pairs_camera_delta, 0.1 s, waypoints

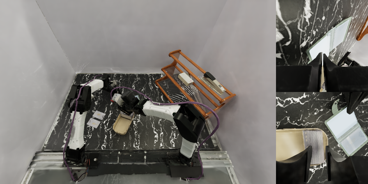R -85 119 816, -54 10 84, 41 -84 36, 29. L -129 46 958, 72 35 60, 68 -54 -50, 0. Camera 812, 1 -62 -79

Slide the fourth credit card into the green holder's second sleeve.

R: position x=-6 y=-2 z=-12 rotation rx=+6.6 ry=+2.9 rz=-7.7 grip=+1 | L: position x=-1 y=-10 z=-9 rotation rx=+1.3 ry=+2.2 rz=-1.2
